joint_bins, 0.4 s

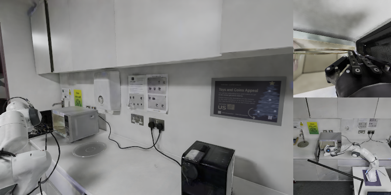R joints 79 50 -10 -64 -56 142 84, 829 -358 105, 37 -74 -57, 89 46 -2, 6. Camera -760 80 555, 63 -77 -13, -78 -63 -1

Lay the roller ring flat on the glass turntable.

145 108 125 98 119 116 150 0
